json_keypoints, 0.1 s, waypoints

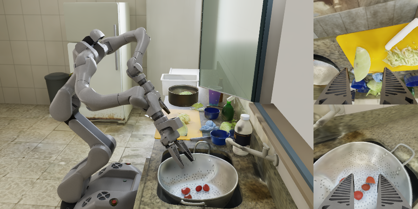R 621 -639 228, 57 -36 -74, -53 -85 1, 69. L 491 -183 271, 60 -12 -79, 16 99 -2, 101. Camera 604 -1763 920, -10 93 -34, 99 11 0
{"right": {"points": [552.1, -596.0, 316.3, 644.0, -601.1, 227.4, 597.3, -676.7, 227.8]}, "left": {"points": [418.6, -168.5, 366.0, 500.8, -123.0, 270.0, 480.9, -242.1, 272.5]}}

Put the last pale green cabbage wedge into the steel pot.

{"right": {"points": [552.0, -595.8, 316.1, 644.2, -600.4, 227.2, 596.9, -677.0, 227.7]}, "left": {"points": [423.1, -182.2, 351.8, 504.9, -136.1, 255.3, 485.2, -256.4, 258.3]}}
